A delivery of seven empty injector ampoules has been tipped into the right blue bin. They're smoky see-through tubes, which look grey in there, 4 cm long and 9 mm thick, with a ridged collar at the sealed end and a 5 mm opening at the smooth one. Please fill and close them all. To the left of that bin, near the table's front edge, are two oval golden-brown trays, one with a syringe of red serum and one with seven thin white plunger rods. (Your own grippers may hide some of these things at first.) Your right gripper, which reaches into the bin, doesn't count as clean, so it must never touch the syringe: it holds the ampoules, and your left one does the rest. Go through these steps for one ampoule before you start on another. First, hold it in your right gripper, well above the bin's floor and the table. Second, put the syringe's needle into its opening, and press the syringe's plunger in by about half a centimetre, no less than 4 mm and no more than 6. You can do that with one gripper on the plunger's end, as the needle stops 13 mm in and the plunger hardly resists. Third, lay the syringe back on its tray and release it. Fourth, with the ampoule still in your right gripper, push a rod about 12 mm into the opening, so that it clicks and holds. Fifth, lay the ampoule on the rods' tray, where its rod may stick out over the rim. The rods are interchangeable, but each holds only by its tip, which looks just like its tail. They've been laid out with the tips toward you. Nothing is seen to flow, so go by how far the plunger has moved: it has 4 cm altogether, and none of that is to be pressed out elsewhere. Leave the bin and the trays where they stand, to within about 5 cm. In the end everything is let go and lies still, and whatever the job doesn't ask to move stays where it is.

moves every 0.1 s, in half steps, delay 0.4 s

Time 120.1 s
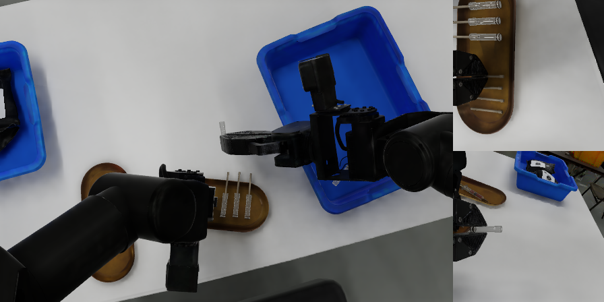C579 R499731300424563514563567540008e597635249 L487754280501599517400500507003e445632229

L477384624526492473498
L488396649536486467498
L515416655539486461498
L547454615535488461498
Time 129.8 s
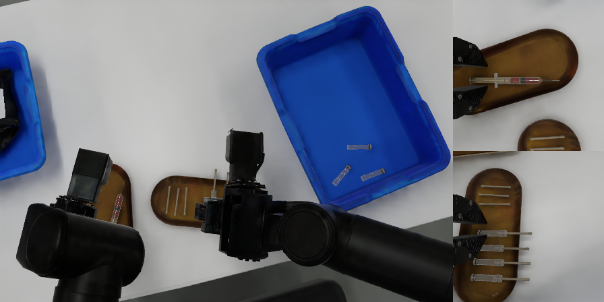C579 R493748273478597513597523496015e580647238 L448750260500600500598500479026e457655194

R628468559498408481500 L504514501
R643486568496404481500e500418584 L504514499e492498507
R638486569495404485500e492420574 L502512500e490498506
R634486560488406491500 L492506500
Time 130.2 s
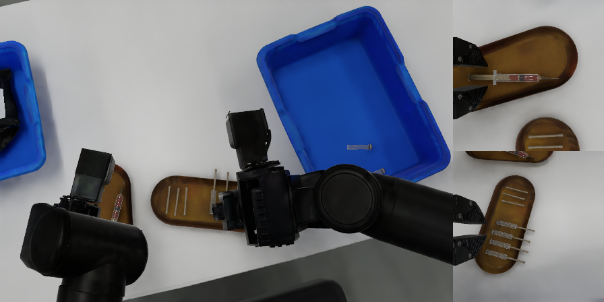C579 R506730272482598502593516533015e590637249 L449751260500600501598500480026e458655194

R644488552483398492500 L496504501
R655492550480392496500e520384560
R642488541481406494500e521402545
R670488539473392492500e525408534
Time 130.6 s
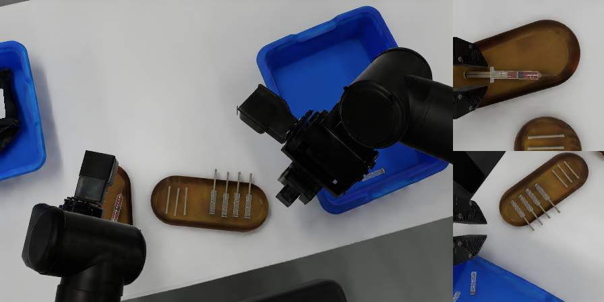C579 R530730281493599489557513581015e592623263 L449754259500600500598500480026e458655195

R668514537473396494500e514448519 Le487498505
R663544534472404496500e497492503 Le485498505
R620574522481442494500 L491498502
R561592511491474496500
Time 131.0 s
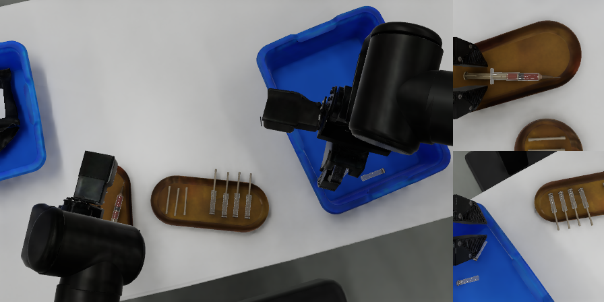C579 R545731287498598479510521597015e593613269 L449754259500600500598500480026e457655195

R518574494496492499500
R506550489
R499522496
R497508497
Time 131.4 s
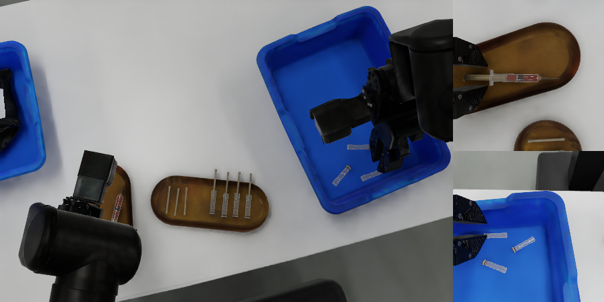C579 R567743293511594469467533588015e590613269 L449754260500600501598500480026e456655195

hold
hold
hold
R500502502 L502500500
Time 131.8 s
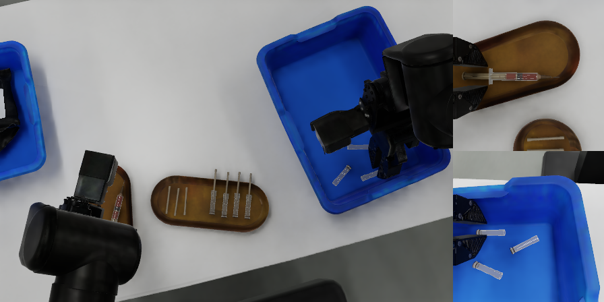C579 R568749292512594468466534588015e585620267 L449754260500600501598500479026e456655195

R500504500 L504500501
R500510498 L504500501
R500516498 L504500501
R500518498 L504500501
R500518498 L504500501
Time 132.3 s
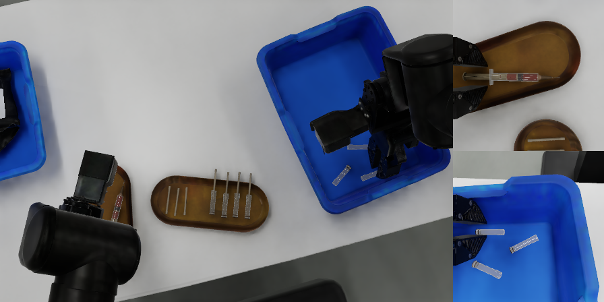C579 R568749292512594468467534588015e585620267 L449754260500600500598500480026e456655195

R498514498 L504500501
R498510498
R498504498 Le489498504
Le489498504
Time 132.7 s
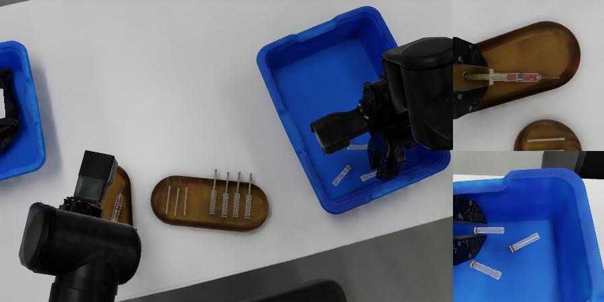C579 R568752292512594469466533588015e582623266 L449754260500600500598500480026e456655195

R498500498498500500485 L491498502
R498500498498500500485
R498502500500500500491
R498500500500500500492
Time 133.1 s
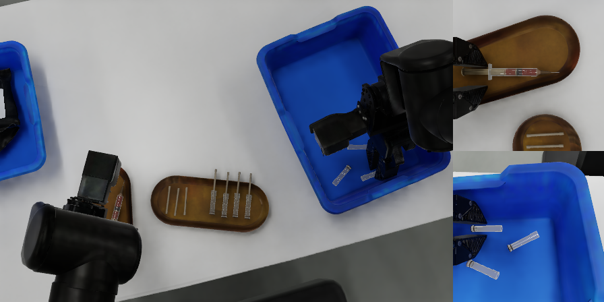C579 R568753292512594468467534588015e581625265 L450754260500600500598500479026e455655195

R498500500500500500492
R498500500500500500492
hold
L498500500
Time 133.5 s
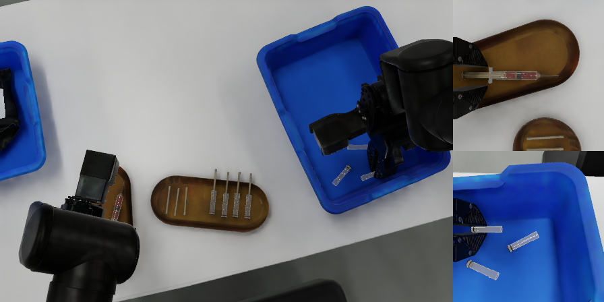C579 R568753292512594468467534588008e580625265 L450754260500600500598500480026e455654195

hold
hold
hold
hold
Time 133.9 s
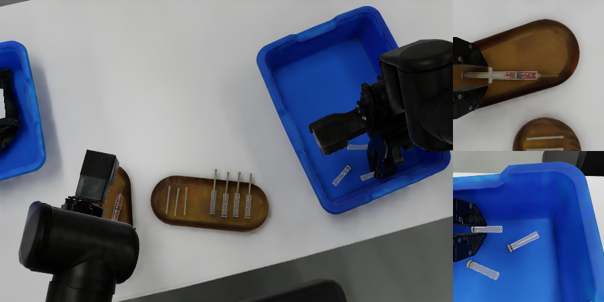C579 R568753292512594468467534588008e580625265 L449754260500600500598500480026e455654195

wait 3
L500500500500498500474
L500500500500498500474
L502500500500498500482
L502500498500500500494e493498503
L502500498498500500494e491498502
L496500499500500502494
hold
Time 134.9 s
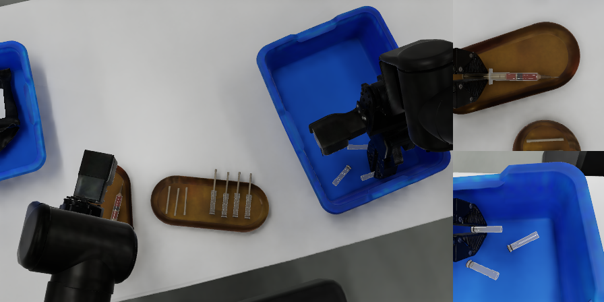C579 R568753292512594468467534588008e580625265 L449754260500600501598500480007e454654196

hold
hold
hold
hold
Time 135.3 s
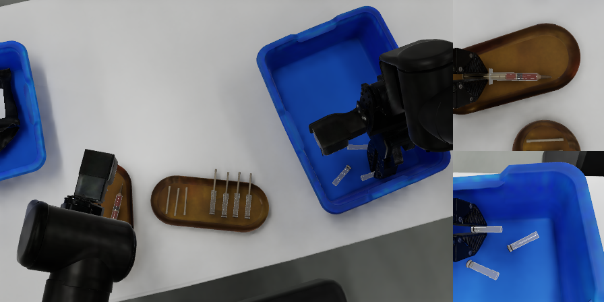C579 R568753292512594468467534588008e580625265 L449754260499600500598501480007e454654196

hold
hold
hold
R498484500
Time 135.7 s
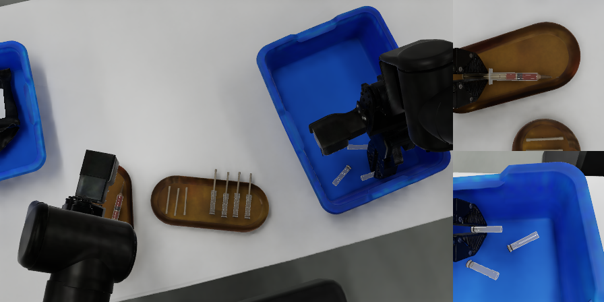C579 R568753292512594468467534588008e581624265 L449754260500600500598501480007e454654196

R498468500
R494422507504500501492 L498490500
R491388512510500502492 L498480500502502500494
R450380522526500510492 L500442508510518502494
R418390527542502515492 L500410510513532505494
R375426520555500522492 L498392536514556509494
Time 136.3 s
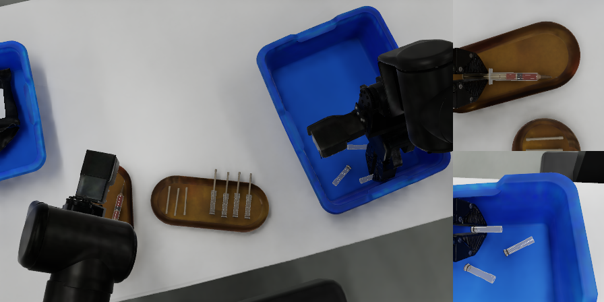C579 R567748290513594468467534588008e587618267 L449754260500600500598500480007e452654194

R354458521566500525492e512526484 L502390558512576511494
R346486503566500525492e481576475 L499418588507590514494
R345504487562500526492 L491446608503594515494
R342510482560498525492 L491470607495580511494
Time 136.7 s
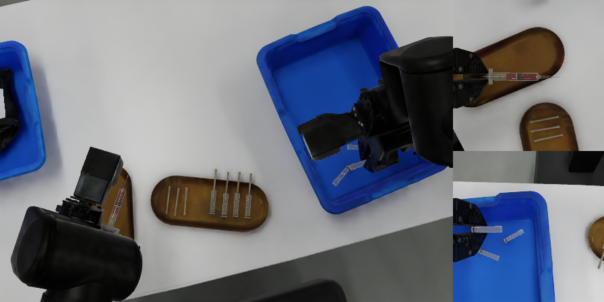C579 R552728296503600498467503594008e598607269 L451738262500600507591503460007e443652194

R342512484560500525492 L490482600490564508494
R356516483554502524492 L498488575493540505494
R371522480549502521493 L508488555497522503494
R412520483534500514493 L517494526498510502494
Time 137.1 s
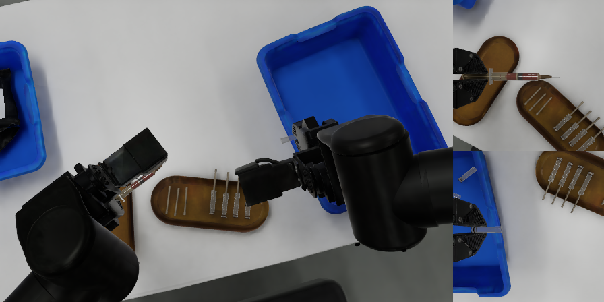C579 R526724303488589543470455584008e594617265 L455728276500600508555507417007e428643203

R443520481519500508493 L519496514
R477510495510502502493 L515498507
R493508496 L509498504
L503498503
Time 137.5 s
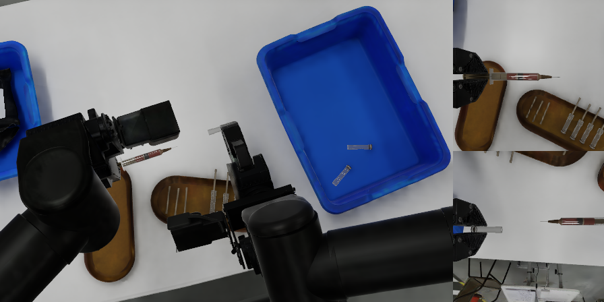C579 R498724304476561575481421558008e577638253 L455727289499600503532504405007e428636216

R503502503 L501498504
hold
hold
hold
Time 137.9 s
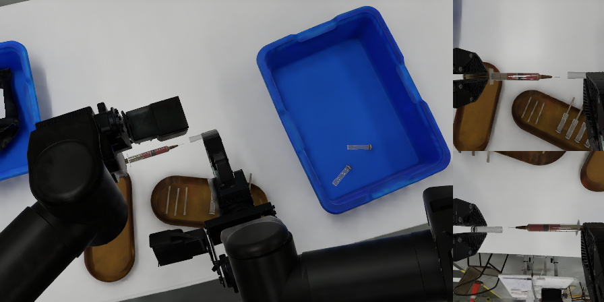C579 R493725302474556579483417553008e571642248 L457727290499600503531503405007e430635218

hold
hold
hold
L505500503
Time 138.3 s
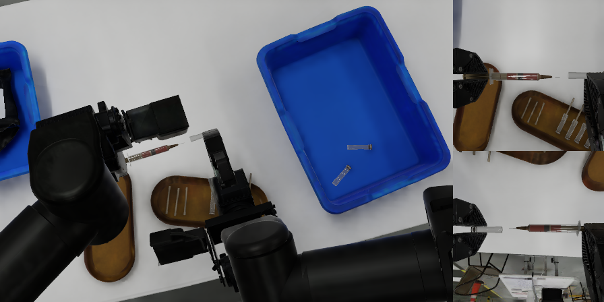C579 R493725302475556579483417553008e571642248 L457726290499600503531503405007e430635218

L509498506
L509498506
L505500503
L504502501
L504500501
hold
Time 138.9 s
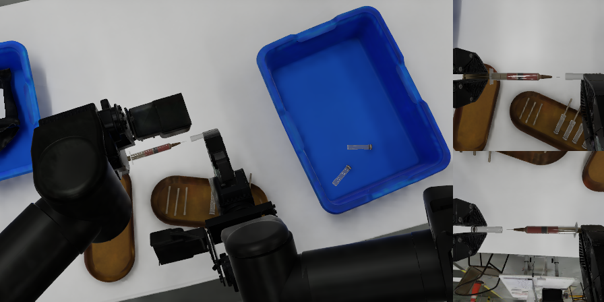C579 R493726302475556579483417553008e571642248 L458726291499600503531503405007e431635219

hold
hold
hold
L502502500
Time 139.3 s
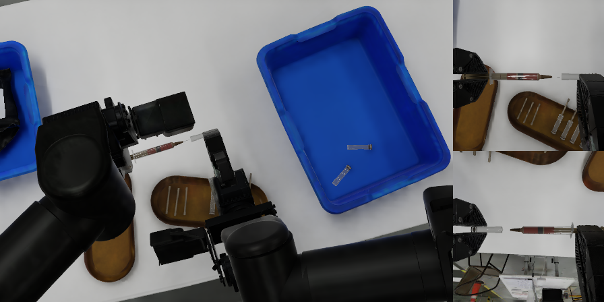C579 R493726302475556579483417553008e571642248 L459726291499600503530503405007e432635219

L506502501
L513500505
L517500506
L519500506
L519500506
L515500505
L513500505
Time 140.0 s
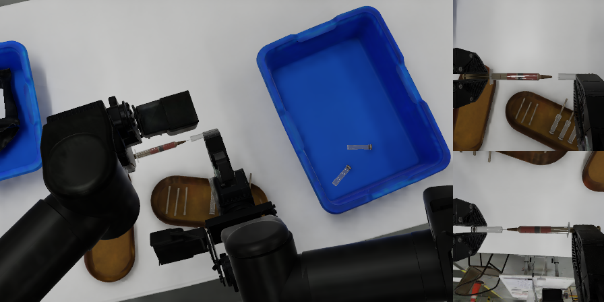C579 R493726302475556579483417553008e571642248 L461726292499600503531503405007e433636220

L509500504
L505500503
hold
hold
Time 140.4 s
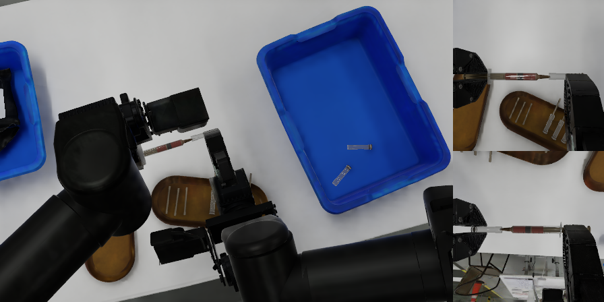C579 R494726302475556579483417553008e571642248 L464726293499600503531503405007e436636221

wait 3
L496498499
L491498496
L477500491
L466502488
L463502480498490500494
L467502472498482500494
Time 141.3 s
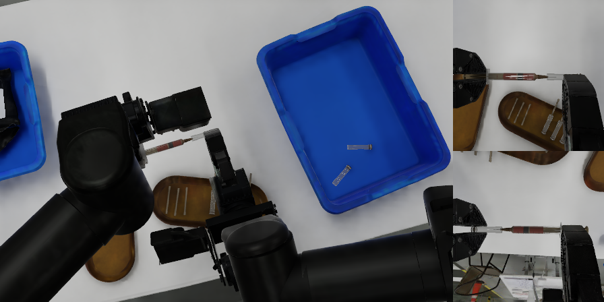C579 R493726302475556579483417553008e571642248 L464726293499600503530504405007e435636221

L467510444498454498494
L463516416498428498494
R502502500492502508493 L464552386495408495494
R502504498486506517493 L464580373493396494494
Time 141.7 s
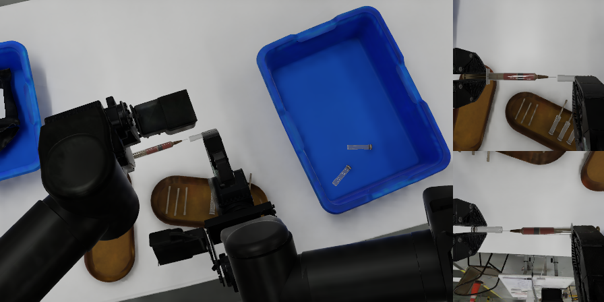C579 R493725302474556579483417553008e572642248 L459726290499600503536504407007e433637217

R508502502471516541493 L476606376492408492494
R508508500454522560493 L487620391492424492494
R519508506442532569493 L499600422493454494494
R525510506433538571493 L509572451493478494494
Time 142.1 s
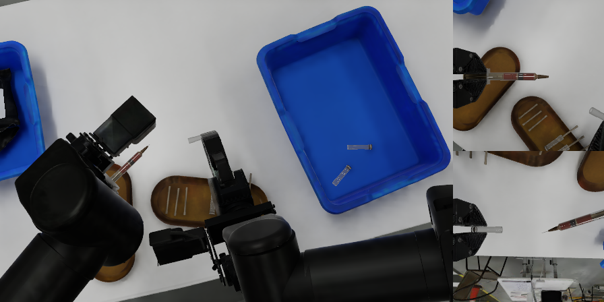C579 R492726302472558577489419557008e576642248 L449732275497600504583505445007e438646206

R521508505427540570493 L506540481497494497494
R525512508424542565493 L500522490
R525512508420542558493e523512462 L499512494
R521514507416540555493e503516470 L497508493
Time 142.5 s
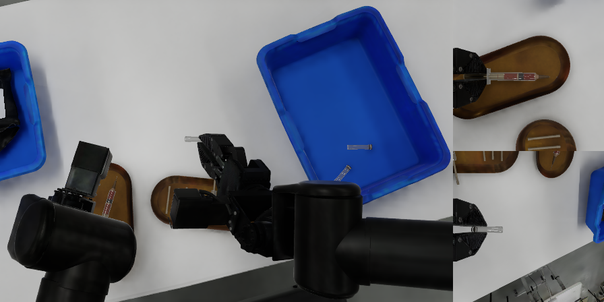C579 R491727300456567560529448580008e588641245 L446749262499600501597501475007e451654196

R515512505418538548493 L497504495
R511512505422534538493 L497504495
R506504510445524525493 L497504495500498500520
R503500515468516516493 L497502495500498500520
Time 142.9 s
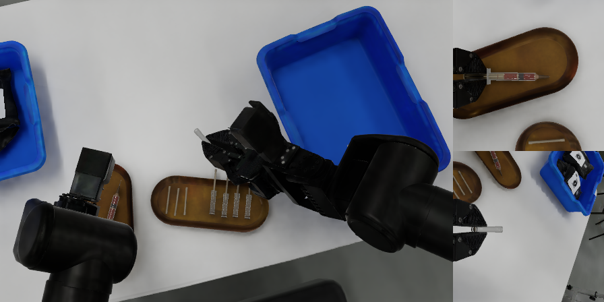C579 R493728299433569530562529573007e596642239 L447753260500600500597500477007e453654196

R498498510486506507494 L499502494500498500518
R500500508 L499500496500500500508e490498500
R499496506 Le489498502
R499498504 L490498500
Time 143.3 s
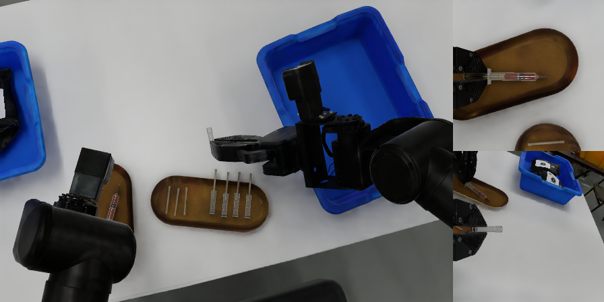C579 R494731298424564514563565543007e593643239 L447753260500600500597500477014e453654196

R499498504 L496500501
hold
hold
hold
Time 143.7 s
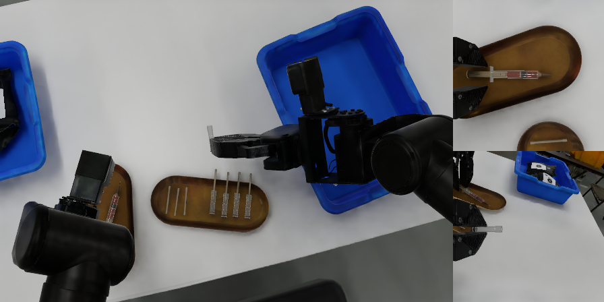C579 R494731299423563513562567540007e592643240 L447754260500600500597500477026e453654195

hold
hold
hold
L500482502
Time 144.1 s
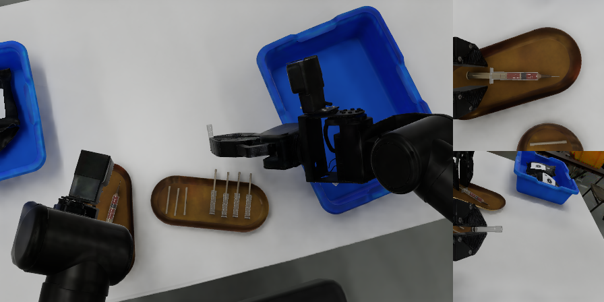C579 R494730299423563513562567540007e592643240 L447754260500600500597500478026e452654195

L500464502
L503460505500512500500
L507464508502524500500
L517480514503554503500
L527494518505578503500
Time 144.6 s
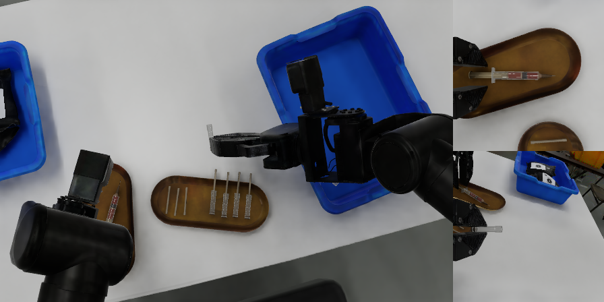C579 R494730299423563513562567540007e592643240 L447751260500600500597500478026e451654195

L531500519505596505496
L530500523507604508500
L529498527508606510495
L529496529506606510500
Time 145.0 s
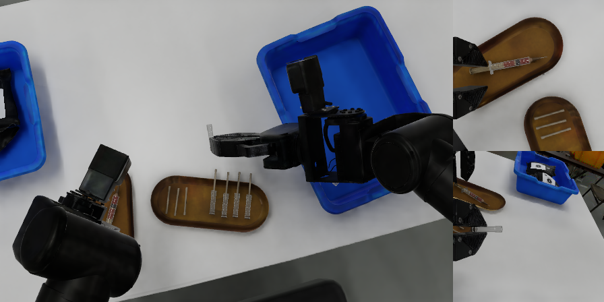C579 R494730299423563513562567540007e592643240 L453746262502600503584500445026e441651195

L530496529506606510495
L526496532508604512500
L526498532509604514495
L529498535509604514500
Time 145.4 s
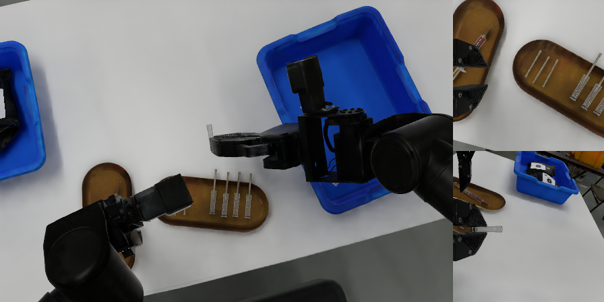C579 R494730299423563513562567540007e592643240 L463746267502600506523505403022e429645200

L533496536507604514500
L538494541509604514500
L538492543511602515495
L538492541509600516495
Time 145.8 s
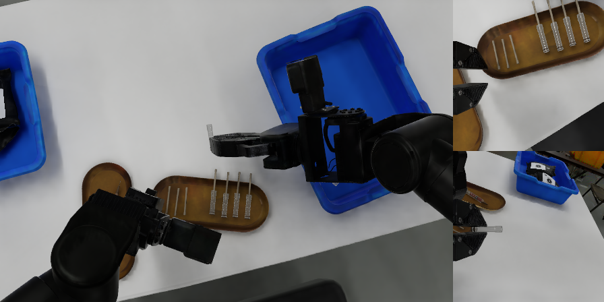C579 R494730299423563513562567540007e592643240 L470747271501599510448509415017e425638210

L533498536507582516495
L529502535508566512500
L518514520505538507500
L508524512503516505500
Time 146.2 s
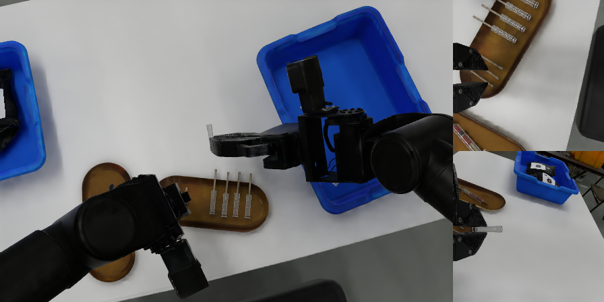C579 R494730299423563513562567540007e592643240 L479747276502599514404505474014e430631223

L503518503
L503508497
hold
hold
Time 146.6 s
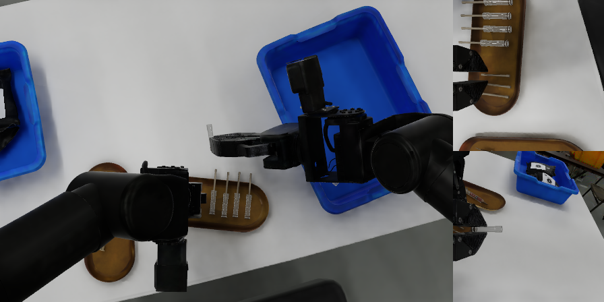C579 R494730299423563513562567540007e592643240 L482749281501598517400501503012e438628230

hold
L502504498
L502506498
L502510498
L502512498
L500516498
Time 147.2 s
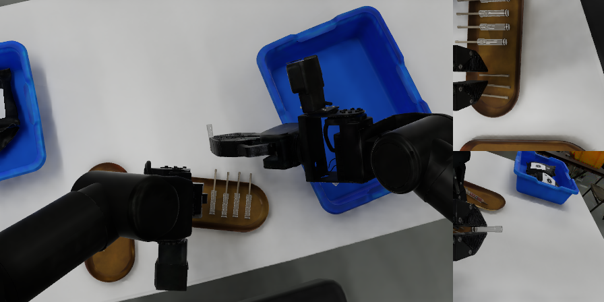C579 R494730299423563513562567540007e592643240 L483750281501598518400500505012e440628231

L500516498
L500512500
L502508500
hold
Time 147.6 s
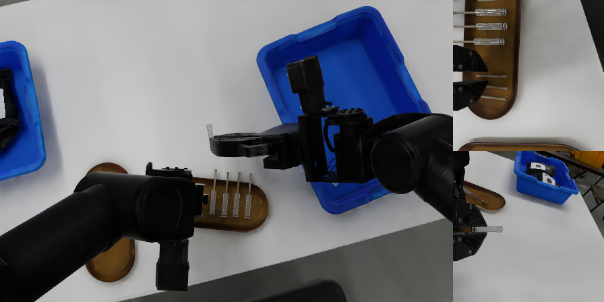C579 R494730299423563513562567540007e592643240 L483753280501598518400500505012e442629230

hold
L500500502500500500488
L500500502500500500488
L500500500500500500493
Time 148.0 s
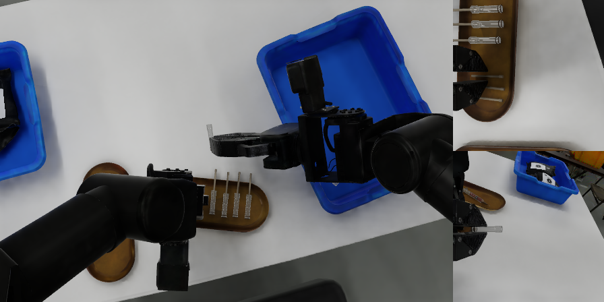C579 R494730299423563513562567540007e592643240 L483754280501598517400500505012e443630230

Le499508494
Le499508494
hold
L496500499
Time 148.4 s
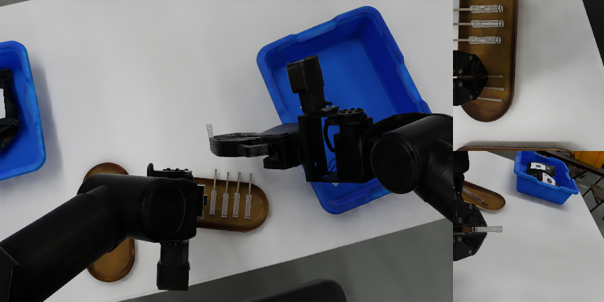C579 R494730299423563513562567540007e592643240 L483754280501598517400500505003e444630230

L496500501
L496500501
hold
hold
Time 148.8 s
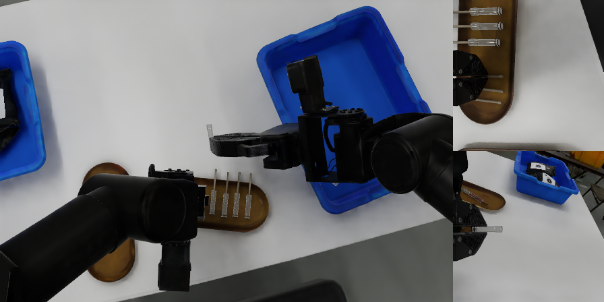C579 R494730299423563513562567540007e592643240 L483754280501598517400500505003e443631230

hold
L500486500
L500474500
L498440520503500497498
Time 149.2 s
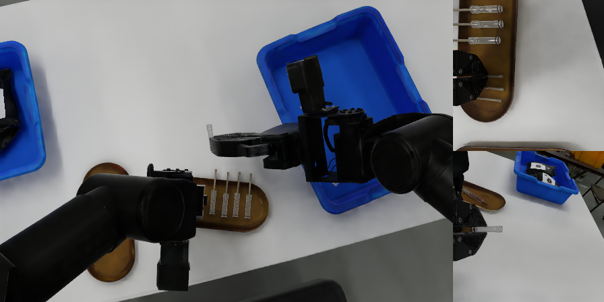C579 R494730299423563513562567540007e592643240 L483754280501598517400500505003e443631230

L493412540506498493498
L483388588518494483498
L477382622528492475498
L491398643536490467498
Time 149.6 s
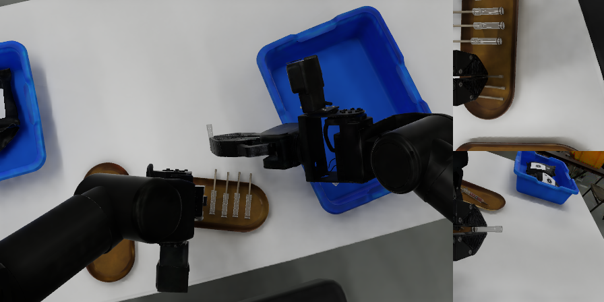C579 R494730299423563513562567540007e592643240 L483749280501599517400500505003e438628230

L513416648539488461498
L540452609537490461498e501522484
L555480576532490464498e515544477
L549508521518494473498
